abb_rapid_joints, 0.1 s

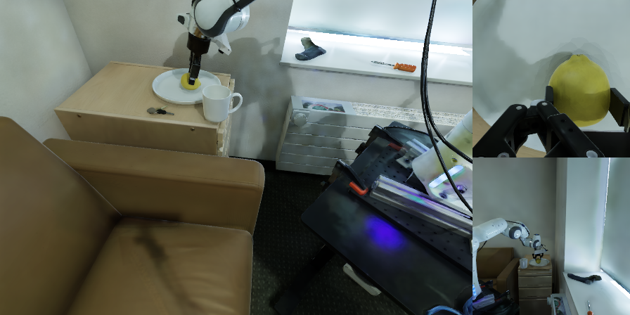R joints 0 67 17 -63 -12 141 -44, 801 169 86, 20 16 -97, -82 57 -7, 59. Camera 106 624 519, 47 -50 -72, -68 -73 6
MoveAbsJ [-0.4,66.8,16.7,-63.4,-12.1,141.5,-43.8], vmax, fine, tool0;
g_MoveTo 59.2;

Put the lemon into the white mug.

g_MoveTo 18.6;
